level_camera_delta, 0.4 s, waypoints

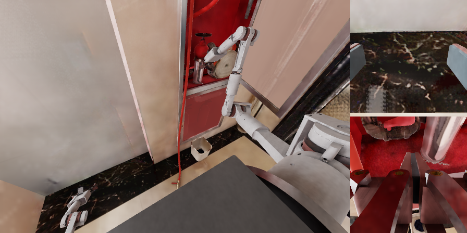R 188 251 809, -27 65 71, 94 0 35, 0. L -634 936 274, -36 68 64, 88 2 47, 78. Base. Head -29 41. Camera 1342, 0 66 75, 100 0 0

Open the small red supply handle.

R496492506500500499501 L500497500500500500500 E500500
